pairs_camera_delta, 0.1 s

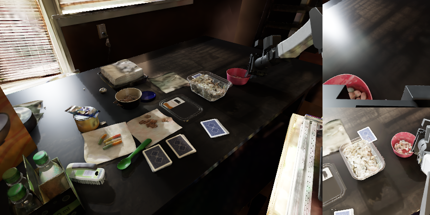R 455 -160 966, -6 1 100, 98 17 6, 28. Camera 480, -4 -81 -59

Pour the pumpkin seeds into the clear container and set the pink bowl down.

position x=-6 y=-4 z=+3 rotation rx=+0.1 ry=-0.7 rz=-0.6 grip=-16
